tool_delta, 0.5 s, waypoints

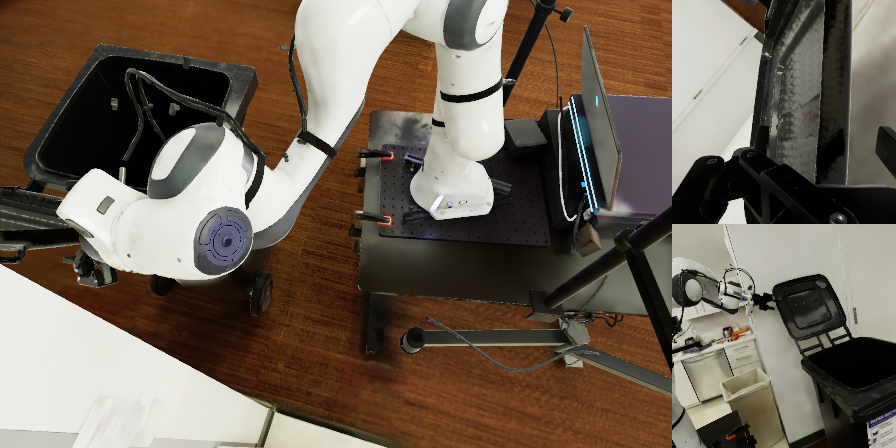R -391 555 278, -82 50 29, 5 56 -83, 78. Camera 1049, 0 89 46, 100 1 0

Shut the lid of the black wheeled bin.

R510451524487501518501
